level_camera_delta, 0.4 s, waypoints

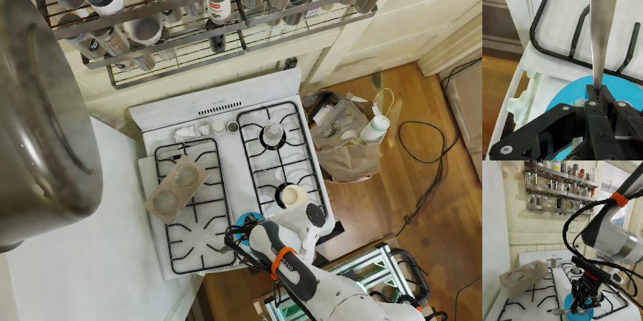R 16 1149 -132, -54 80 -26, -47 -3 88, 6. Camera 1232, 0 99 11, 100 0 0

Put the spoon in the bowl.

R489502502499498503494
